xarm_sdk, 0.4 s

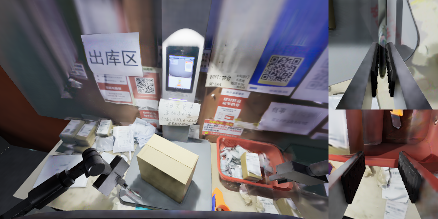R 403 -567 125, 20 25 -95, -17 -94 -29, 39. L 392 211 58, -1 -28 -96, -84 52 -15, 8. Base. Camera 61 1 924, 73 0 -68, 1 -100 0
right.set_servo_cartesian([403.0, -567.1, 125.4, -163.1, -8.3, -12.6])
right.set_gripper_position(349)
left.set_servo_cartesian([392.1, 211.1, 58.4, -171.4, -13.8, -123.6])
left.set_gripper_position(69)
base.move(0.0, 0.0, 0.0)

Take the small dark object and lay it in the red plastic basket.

right.set_servo_cartesian([338.8, -480.3, 125.3, -169.0, -9.7, 3.2])
right.set_gripper_position(333)
left.set_servo_cartesian([357.4, 132.0, 58.6, -161.6, -13.6, -125.1])
left.set_gripper_position(0)
base.move(0.0, 0.0, -0.2)
